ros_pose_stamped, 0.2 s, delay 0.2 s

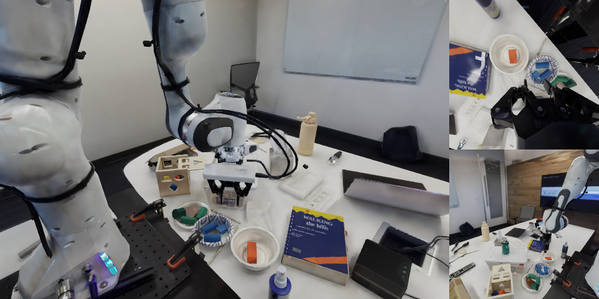R 376 -67 179, -1 1 -100, -60 80 1, 48. Camera -20 -459 646, 62 64 -45, 71 -70 -2
pose: {position: {x: 0.3756, y: -0.0674, z: 0.1791}, orientation: {x: 0.314, y: -0.949, z: -0.006, w: 0.003}}
gripper: {position: 0.0481}

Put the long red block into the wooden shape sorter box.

pose: {position: {x: 0.3842, y: -0.1231, z: 0.1520}, orientation: {x: 0.344, y: -0.939, z: -0.003, w: 0.002}}
gripper: {position: 0.0480}
